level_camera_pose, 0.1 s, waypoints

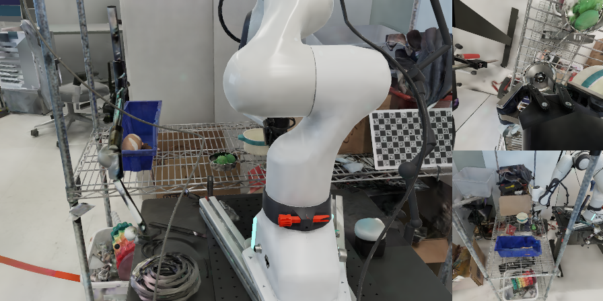R 167 538 1181, 1 100 -1, -43 2 90, 45. Camera 568, 0 40 92, 100 0 0
R542635545501600499457502590045

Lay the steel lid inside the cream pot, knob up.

R541639546500600500457501590046
